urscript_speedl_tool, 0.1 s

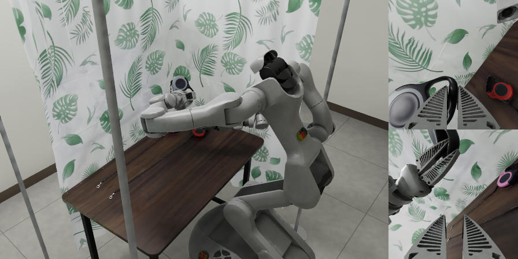R 16 1100 1649, -99 12 2, 11 87 47, 39. L -24 1019 1790, 35 42 84, 27 81 -52, 22. Camera 1283, 0 56 83, 100 0 0

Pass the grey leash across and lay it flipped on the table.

speedl(in_tool([-0.004, -0.045, 0.043, 0.46, -0.09, 0.28]), a=5) # right
rq_move(170) # right
speedl(in_tool([-0.033, 0.008, -0.144, 0.05, 0.29, 0.55]), a=5) # left
rq_move(255) # left
